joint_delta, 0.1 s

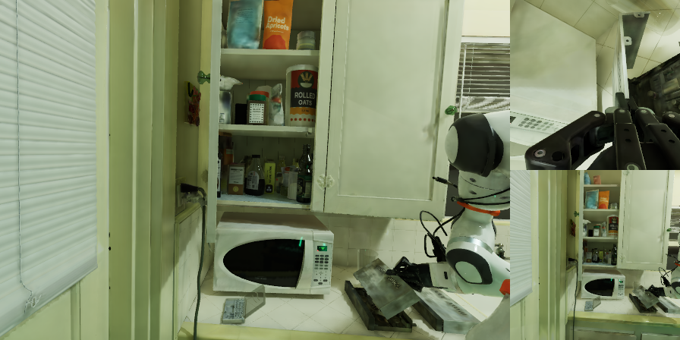R joints -30 11 -18 -137 108 121 95, 506 -320 144, 92 15 -35, -23 -52 -82, 3. Camera -94 486 553, 92 -39 -6, -39 -92 4

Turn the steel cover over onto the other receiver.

R497523502518504484499497
